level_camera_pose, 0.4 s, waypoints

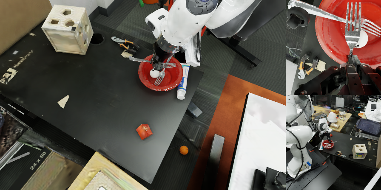R 41 554 436, -22 93 28, -12 26 -96, 6. Camera 653, 0 89 46, 100 0 0
R510639359478593528488526404006

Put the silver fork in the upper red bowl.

R508643356475594525488523403000
